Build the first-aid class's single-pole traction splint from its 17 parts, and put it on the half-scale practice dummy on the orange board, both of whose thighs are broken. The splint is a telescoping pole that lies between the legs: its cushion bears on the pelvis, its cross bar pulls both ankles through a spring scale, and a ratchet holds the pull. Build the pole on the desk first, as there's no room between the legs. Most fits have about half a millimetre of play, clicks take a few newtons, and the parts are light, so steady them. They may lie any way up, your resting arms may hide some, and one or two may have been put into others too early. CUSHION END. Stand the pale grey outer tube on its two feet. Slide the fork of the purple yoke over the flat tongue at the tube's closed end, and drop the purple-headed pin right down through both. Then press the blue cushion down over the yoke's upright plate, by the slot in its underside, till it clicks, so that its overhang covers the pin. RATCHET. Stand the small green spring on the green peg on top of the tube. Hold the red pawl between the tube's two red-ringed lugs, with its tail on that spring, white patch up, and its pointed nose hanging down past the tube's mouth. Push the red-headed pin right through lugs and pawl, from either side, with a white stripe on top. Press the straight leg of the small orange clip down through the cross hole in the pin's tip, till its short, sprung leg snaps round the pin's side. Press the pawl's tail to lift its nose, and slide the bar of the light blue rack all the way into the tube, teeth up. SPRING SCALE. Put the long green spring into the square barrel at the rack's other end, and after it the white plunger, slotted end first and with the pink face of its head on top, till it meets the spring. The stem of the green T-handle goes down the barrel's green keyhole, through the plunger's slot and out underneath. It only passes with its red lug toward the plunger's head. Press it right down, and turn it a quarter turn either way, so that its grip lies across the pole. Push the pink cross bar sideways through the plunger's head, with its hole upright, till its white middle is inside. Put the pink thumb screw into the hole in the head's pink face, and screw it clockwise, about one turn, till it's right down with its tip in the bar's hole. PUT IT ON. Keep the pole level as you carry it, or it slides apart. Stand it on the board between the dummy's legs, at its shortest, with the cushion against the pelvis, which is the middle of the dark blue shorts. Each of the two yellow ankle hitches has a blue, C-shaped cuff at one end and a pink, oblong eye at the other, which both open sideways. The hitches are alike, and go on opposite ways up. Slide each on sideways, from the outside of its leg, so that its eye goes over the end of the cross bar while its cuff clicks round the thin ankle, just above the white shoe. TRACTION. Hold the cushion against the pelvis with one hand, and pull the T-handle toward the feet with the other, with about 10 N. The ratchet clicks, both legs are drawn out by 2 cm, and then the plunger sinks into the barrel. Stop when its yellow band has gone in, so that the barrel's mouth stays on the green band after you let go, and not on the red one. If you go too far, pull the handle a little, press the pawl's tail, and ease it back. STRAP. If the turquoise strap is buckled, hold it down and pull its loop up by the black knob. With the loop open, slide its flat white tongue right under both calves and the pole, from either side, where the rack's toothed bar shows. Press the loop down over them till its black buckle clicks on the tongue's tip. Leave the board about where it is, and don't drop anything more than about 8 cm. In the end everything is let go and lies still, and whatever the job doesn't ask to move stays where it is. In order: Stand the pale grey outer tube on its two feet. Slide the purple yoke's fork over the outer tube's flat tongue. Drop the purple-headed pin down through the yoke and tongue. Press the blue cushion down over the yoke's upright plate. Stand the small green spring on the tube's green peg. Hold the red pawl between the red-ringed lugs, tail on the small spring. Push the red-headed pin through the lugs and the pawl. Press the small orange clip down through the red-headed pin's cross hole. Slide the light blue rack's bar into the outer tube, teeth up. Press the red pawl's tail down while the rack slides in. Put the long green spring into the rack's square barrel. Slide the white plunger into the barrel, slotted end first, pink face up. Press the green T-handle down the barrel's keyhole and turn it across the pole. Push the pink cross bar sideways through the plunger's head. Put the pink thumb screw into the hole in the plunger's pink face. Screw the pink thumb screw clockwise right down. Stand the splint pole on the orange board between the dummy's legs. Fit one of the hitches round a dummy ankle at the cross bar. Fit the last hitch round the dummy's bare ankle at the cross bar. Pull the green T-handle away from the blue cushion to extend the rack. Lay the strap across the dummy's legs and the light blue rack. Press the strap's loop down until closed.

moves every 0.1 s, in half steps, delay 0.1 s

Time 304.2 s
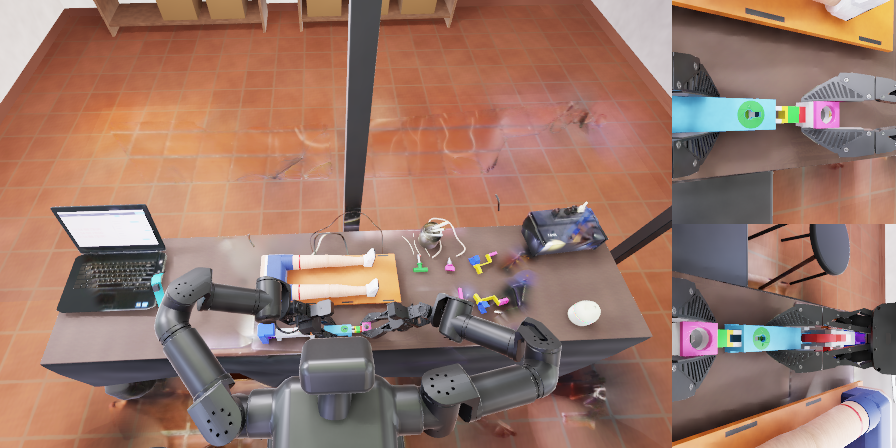C558 R522829342425566496495500600028e628741295 L498833340550586504506501400030e397726325

R494500498
R494500498
R494500498
R494500498
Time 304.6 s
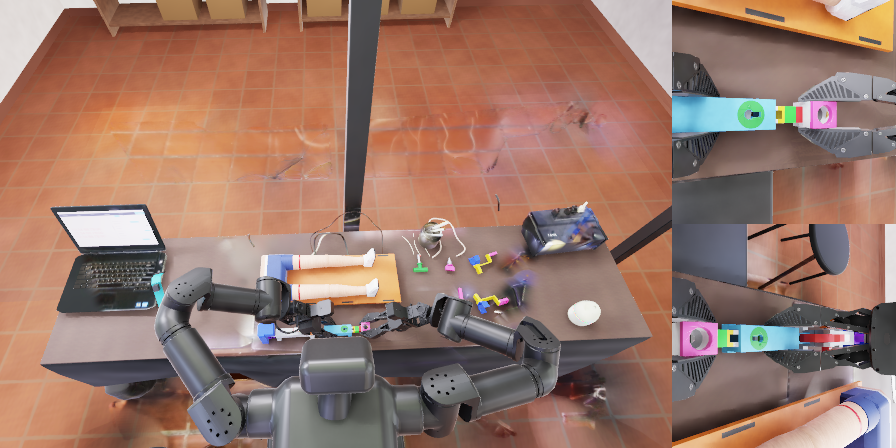C558 R521829341425566496495500600028e628741296 L498833340550586504506501400030e397726325

R494500498
R494500498
R494500498
R494500498
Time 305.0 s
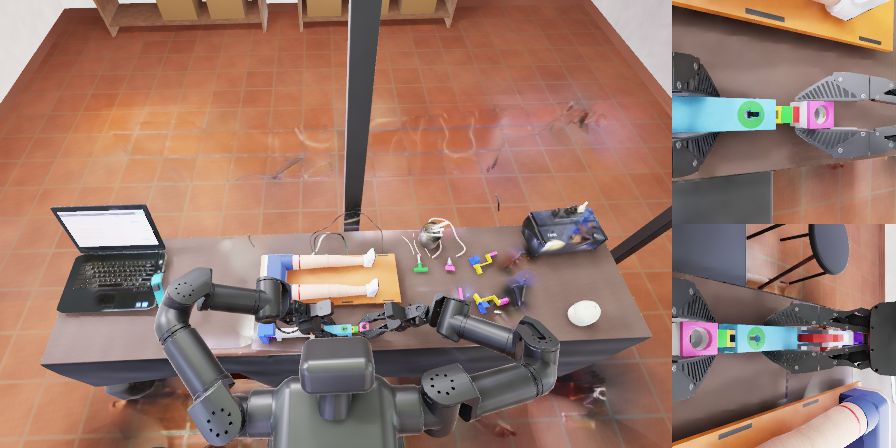C558 R520829341425566496495500600028e627741296 L498833340550586504506501400030e397726325

R494500498
R494500498
R494500498
R496500498
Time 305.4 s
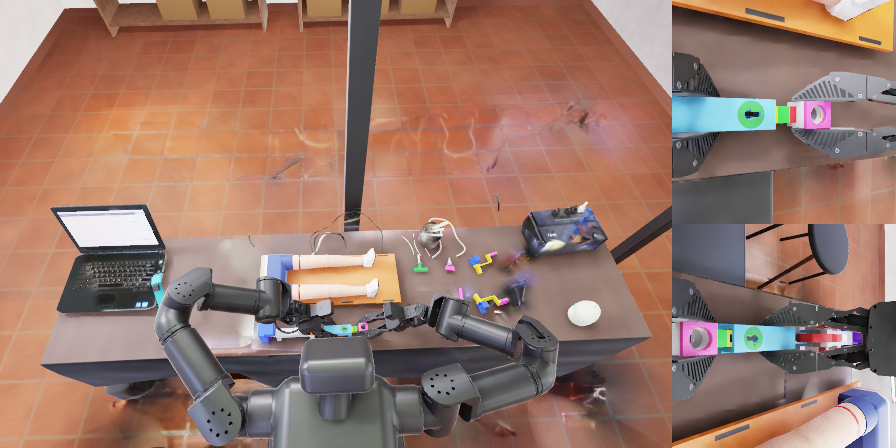C558 R519829341425566496495500600028e627741297 L498833340550586504506501400030e397726325

hold
hold
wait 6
R498500498500500500514
R498500498500500500509
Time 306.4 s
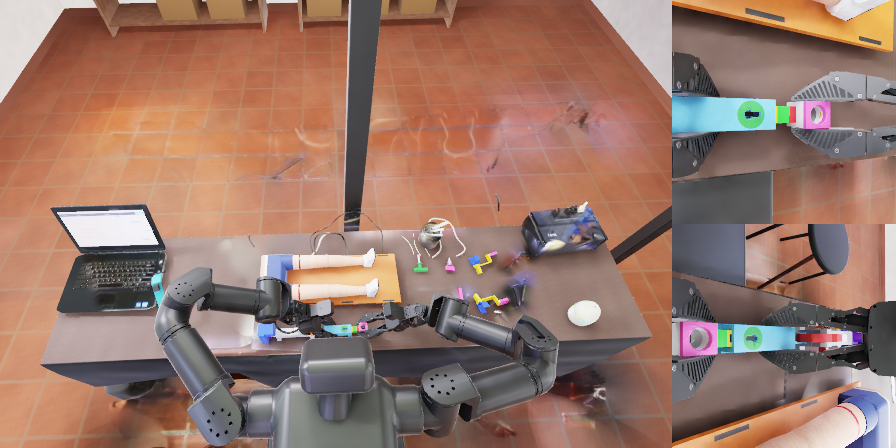C558 R519829341425566496495499600029e627741297 L498833340550586504506501400030e397726325

R498500498500500500507
hold
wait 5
R510490501
R520478501
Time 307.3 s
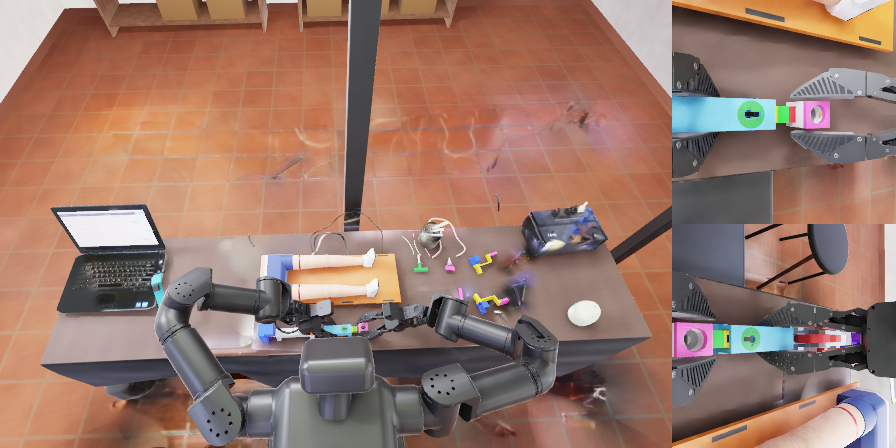C558 R519828341425566496494500600036e628740295 L498833340550586504506501400030e397726325

R534460506
R540448508
R532432510502500500519
R518420507502500500519
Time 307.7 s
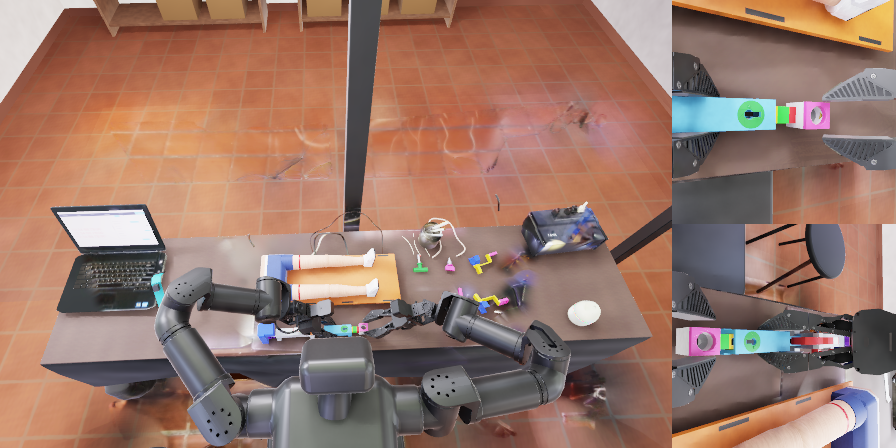C558 R525819341425566495494501600040e630737290 L498833340550586504506501400030e397726325

R506446506502500502515
R502480506502500500506
hold
hold
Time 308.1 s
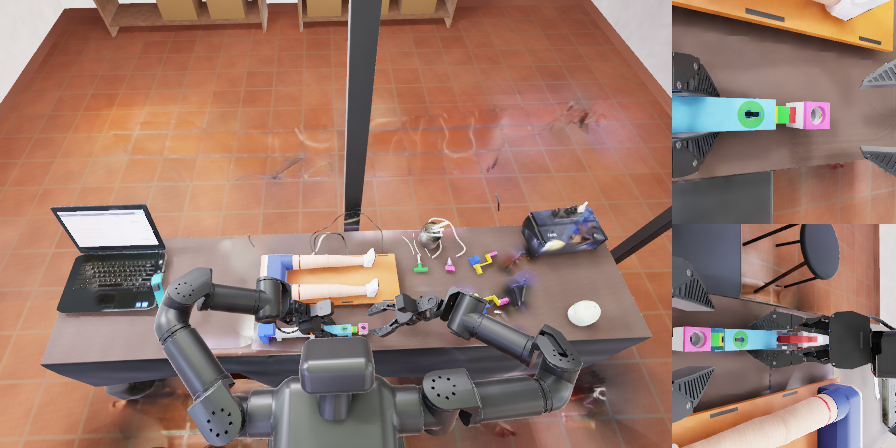C558 R526813342425566496494500600054e631734287 L498833340550586504506501400030e397726325

hold
hold
R502500502502500500500e500498496
R510504503508496494500e500498496
R522508505517488489500e502496494
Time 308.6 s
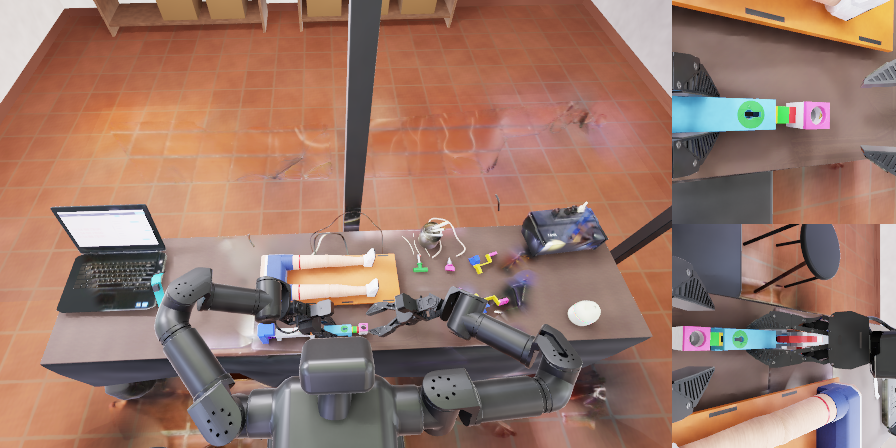C558 R527813342426567497493497600054e631734286 L498833340550586504506501400030e397726325

R530510510521484483500e502496494
R539512518527480477500e502496492
R549512525531478474500e502494492
R556510533534478470500e503496490
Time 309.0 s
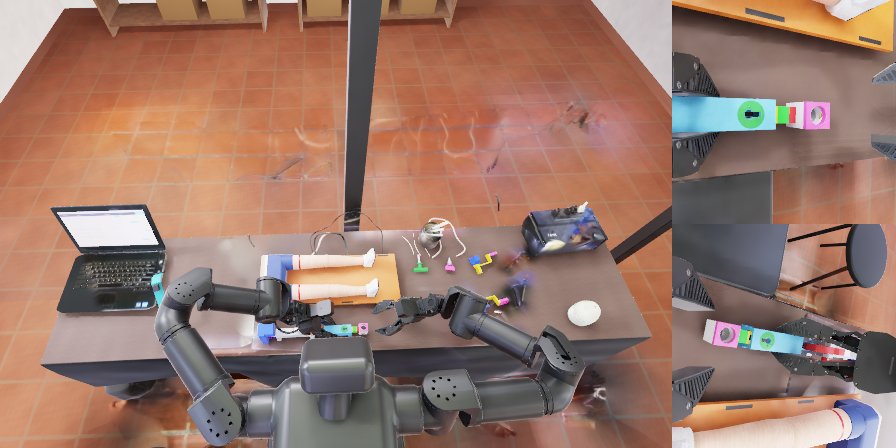C558 R535816345438578500477482596054e631733285 L498833340550586504506501400030e397726325

R562508539536478468500e503496488
R566504546536478466500e503498488
R567500550534480464500e503500488
R565492554534482466500e503500490
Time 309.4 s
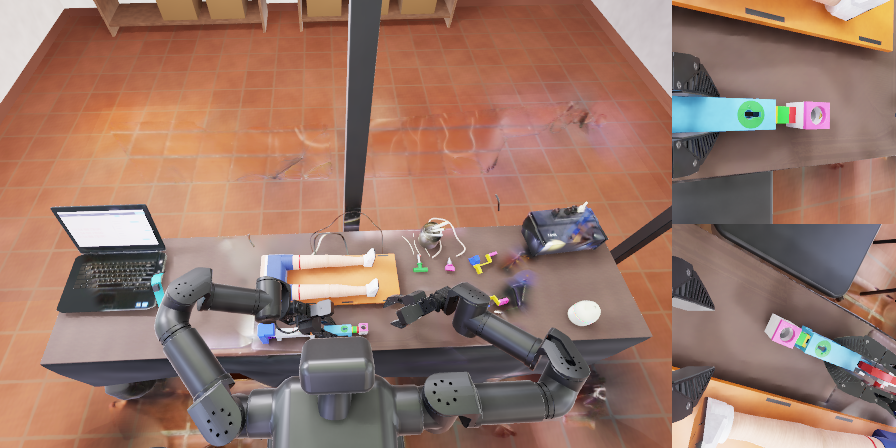C558 R548818354459590513455467583054e632732283 L498833340550586504506501400030e397726325

R563486554532486468500e503502488
R557482549528490471500e503502488
R546482543523492477500e500502492
R534484532517494483500e500502494
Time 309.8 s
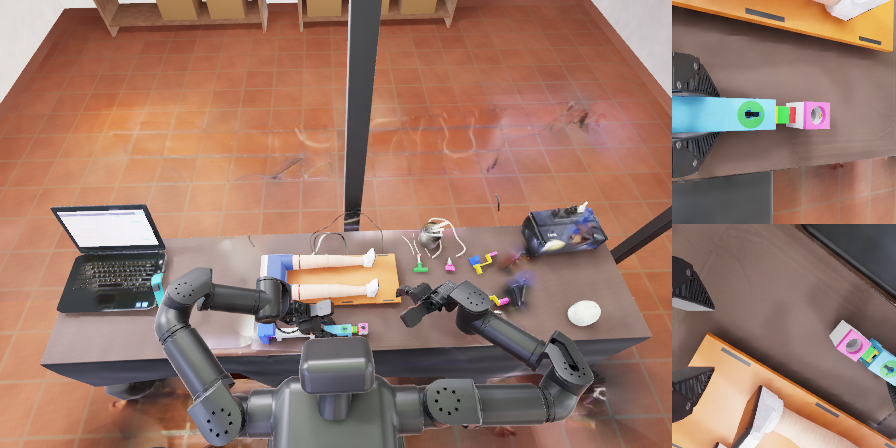C558 R560815364476593529441462572054e632732281 L498833340550586504506501400030e397726325

R521490517509496488500e500502496
R508496506504498494500e500502498
hold
hold
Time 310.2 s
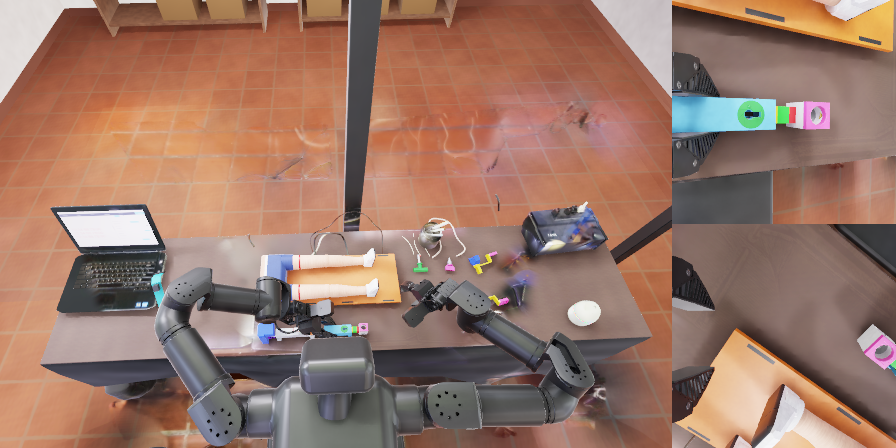C558 R563814366480592533438462569054e632732281 L498833340550586504506501400030e397726325

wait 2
R504504502e500500500
R509512513504500496500e500502506
R519522527511498491500e497504512
R526530539515494485500e497504520
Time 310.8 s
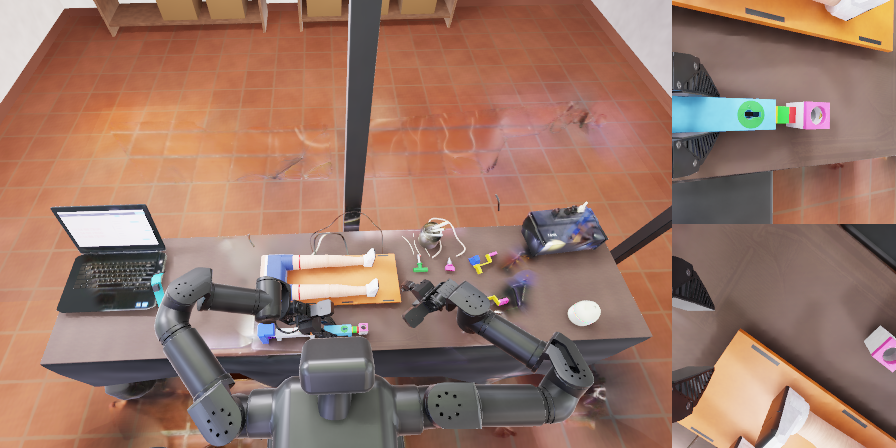C558 R565816369483592537436462567054e632733282 L498833340550586504506501400030e397726325

R533536548519492479500e495504526
R537540554523490475500e494502530
R537542554525484473500e492502532
R539540552526480469500e492498532
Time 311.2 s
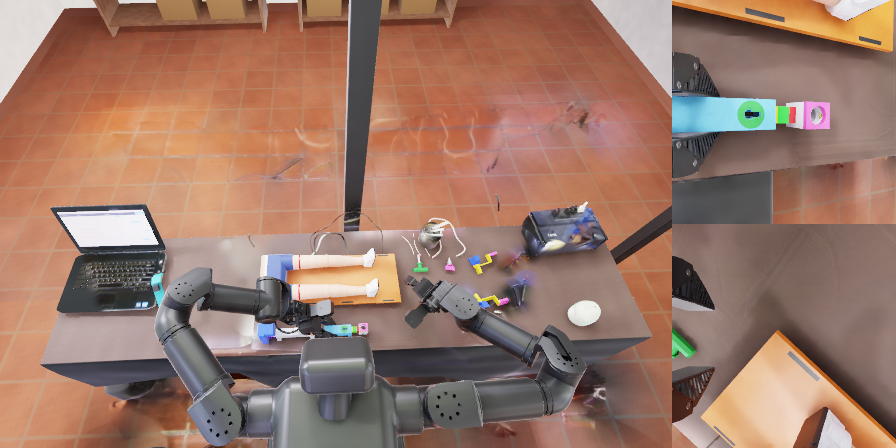C558 R573822381495585552425462554054e631733287 L498833340550586504506501400030e397726325

R539534552528478467500e492494534
R533522552528472467500e490488534
R530516546528468465500e490484532
R526510539526466465500e490484530
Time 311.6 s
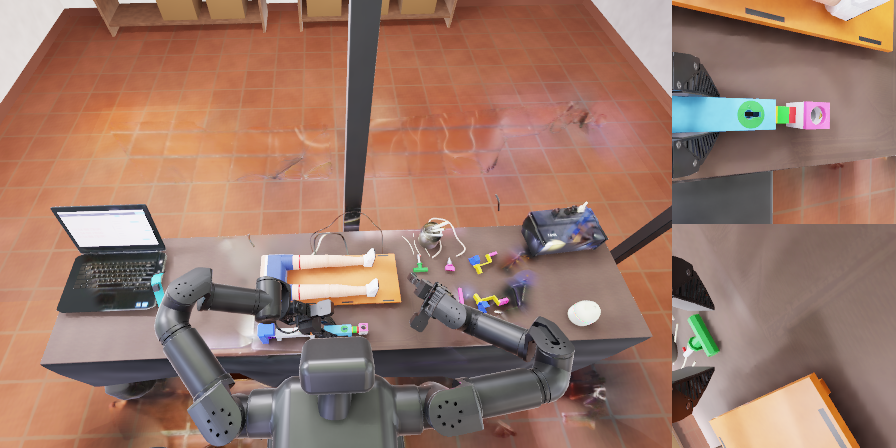C558 R580827392502572569409473531054e629732293 L498833340550586504506501400030e397726325

R519510527522464467500e493484526
R515506521520466471500e493484522
R511508513515470475500e493484518
R508508506511474479500e493486516
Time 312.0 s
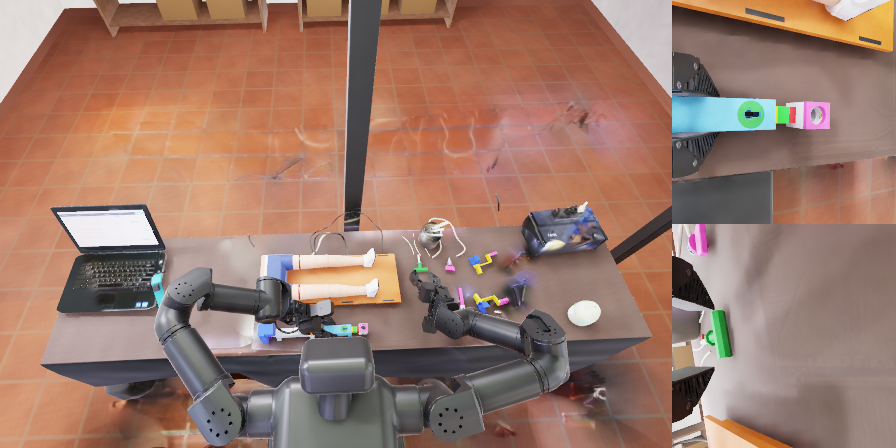C558 R582828396497561579401491504054e628729297 L498833340550586504506501400030e397726325

R506506502507478484500e495488510
R504502500505488490500e498492506
R504500500502496494500e498496504
hold
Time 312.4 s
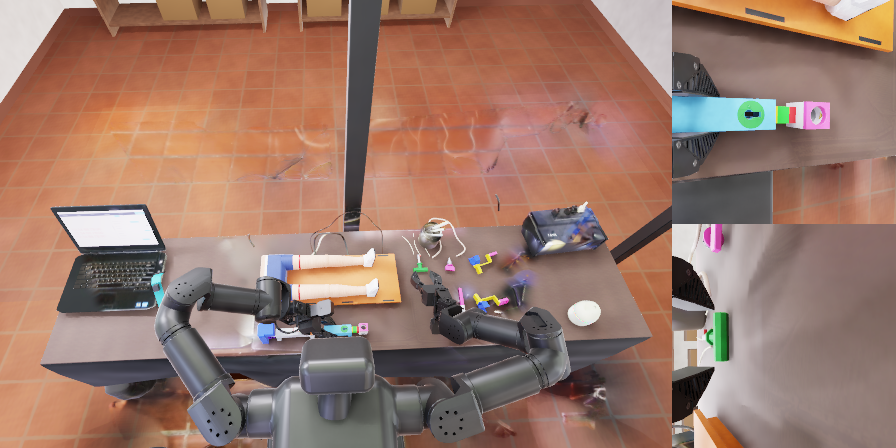C558 R583829397494558581400498494054e627727299 L498833340550586504506501400030e397726325

hold
hold
hold
R501506510500500500515
R501512518500502500515
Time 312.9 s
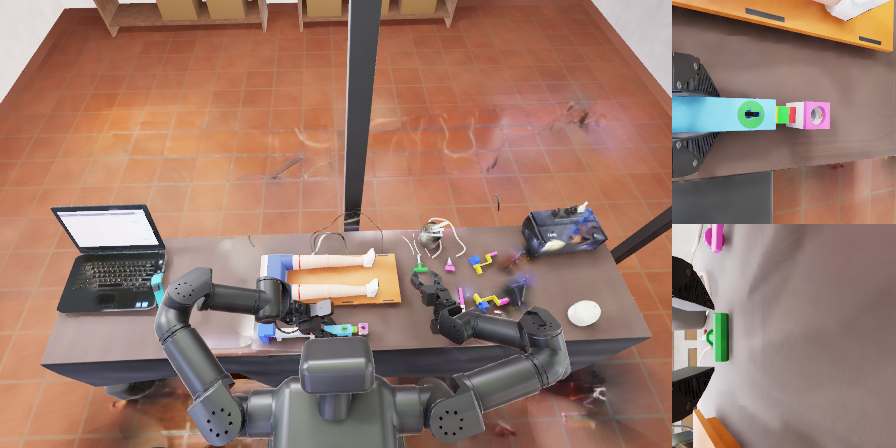C558 R583829397494558581400498494057e627727300 L498833340550586504506501400030e397726325

R499516522500502500511
R499518518e493518512
R499514514e498520502
R503512512
